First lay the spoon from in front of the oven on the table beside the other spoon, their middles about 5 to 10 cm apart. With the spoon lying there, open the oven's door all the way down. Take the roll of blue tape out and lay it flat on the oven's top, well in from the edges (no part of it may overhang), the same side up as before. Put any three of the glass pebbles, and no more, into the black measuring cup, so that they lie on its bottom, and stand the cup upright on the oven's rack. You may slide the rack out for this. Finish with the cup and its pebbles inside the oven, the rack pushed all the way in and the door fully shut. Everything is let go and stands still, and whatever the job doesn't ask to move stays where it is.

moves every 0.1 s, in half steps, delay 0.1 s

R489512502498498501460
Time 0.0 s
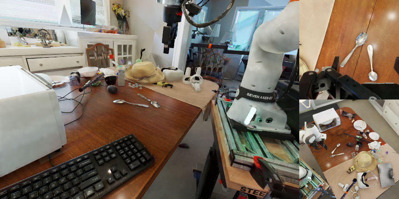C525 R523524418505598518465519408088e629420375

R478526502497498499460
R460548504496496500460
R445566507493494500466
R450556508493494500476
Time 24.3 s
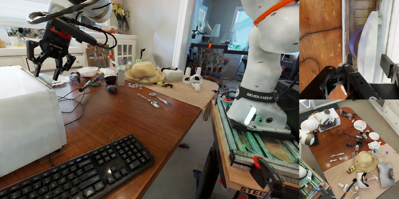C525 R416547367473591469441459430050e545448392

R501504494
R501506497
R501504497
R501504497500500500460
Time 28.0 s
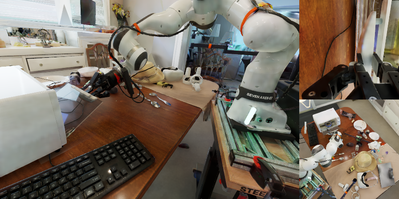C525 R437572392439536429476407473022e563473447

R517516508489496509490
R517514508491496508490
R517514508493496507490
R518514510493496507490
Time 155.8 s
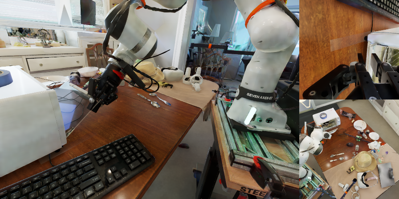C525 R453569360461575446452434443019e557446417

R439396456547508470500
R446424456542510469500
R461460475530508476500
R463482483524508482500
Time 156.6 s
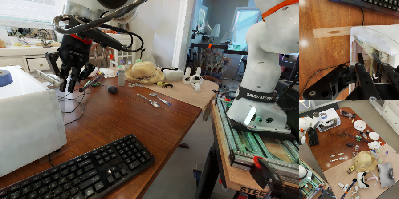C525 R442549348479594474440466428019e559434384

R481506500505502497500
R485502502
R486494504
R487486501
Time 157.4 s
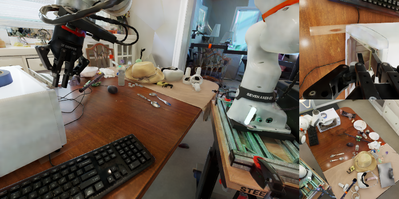C525 R439545347480594474440467428019e558435383

R498496501
hold
hold
hold
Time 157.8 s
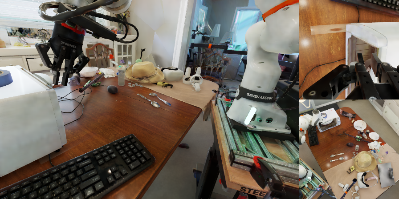C525 R439544348480595475439468427019e559434383

R498500497
R496500498
hold
hold
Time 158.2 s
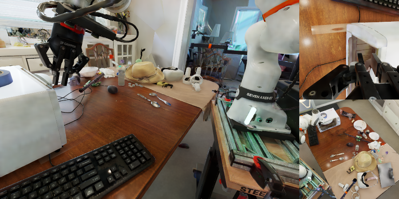C525 R439544347480595476439469427019e559434383

hold
hold
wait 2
R507492507500500500540
R515480516500500500540
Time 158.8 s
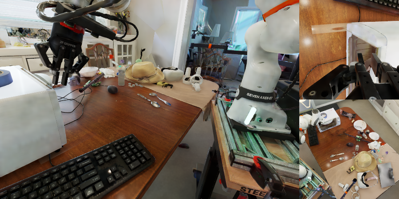C525 R439543348480595476439469427020e559434383

R529460534500500500540
R543440548500500500539
R564418566500498500531
R580406577498498501522
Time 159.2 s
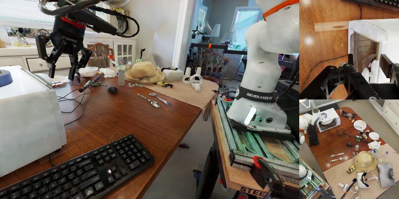C525 R440539351480595477438470428052e562432384

R570428557498496501513
R558456534497496502505
R541484512
R531500499496496500500
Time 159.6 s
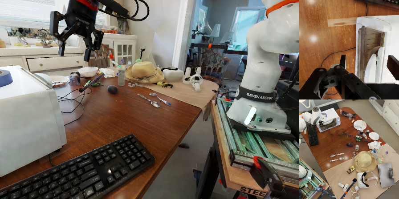C525 R446528360480596478437471428070e570427385

R522506498496496500500
R518502498497496502500
R513498499
R508494502
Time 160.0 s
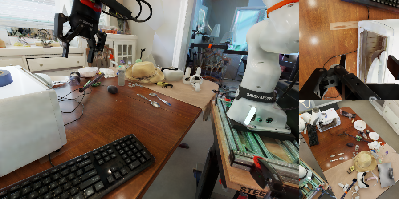C525 R448530360481596477438471428070e572426385

R503494501
R497496499
R496500498
R494502499
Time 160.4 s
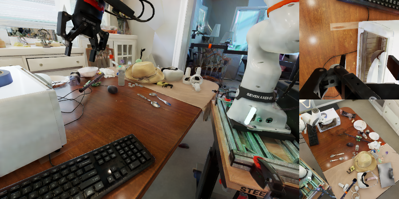C525 R450528360480595477439469427070e574425385

R496502500
R496502500
R496502500
R497502499
R497502499
R497502499
R497502499
R497502499
R497502499
R497502499
R497502499
R497502499
hold
R496500498
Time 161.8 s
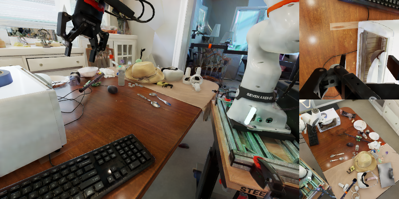C525 R449529360480595477439469427070e574425385

R496498498
R497498499
R497498499
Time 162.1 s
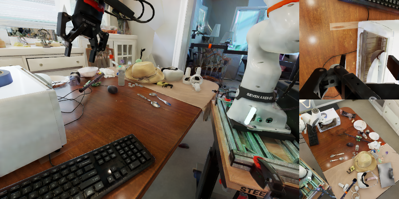C525 R449529360480595477439469427070e574425385

done
